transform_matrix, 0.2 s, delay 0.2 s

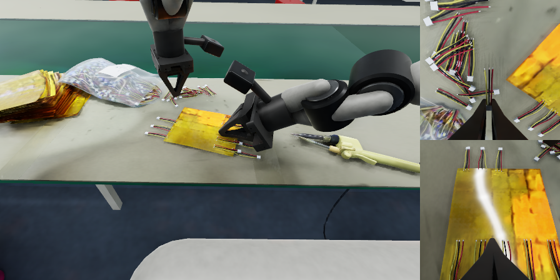R 366 27 14, 21 76 -62, 97 -26 0, 0. L 477 138 38, -1 0 -100, -93 -37 0, 5. Base. Camera 62 59 302, 70 0 -72, 1 -100 1
right matrix: 0.157 0.965 0.208 0.366 0.597 -0.260 0.759 0.027 0.787 0.005 -0.617 0.014; gripper: 0.000
left matrix: 0.371 -0.929 -0.005 0.477 -0.929 -0.371 0.001 0.138 -0.003 0.004 -1.000 0.038; gripper: 0.005
base: 0.000 0.000 0.000

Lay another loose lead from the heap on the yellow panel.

left matrix: 0.094 -0.996 0.005 0.464 -0.996 -0.094 0.001 0.149 -0.001 -0.005 -1.000 0.041; gripper: 0.000
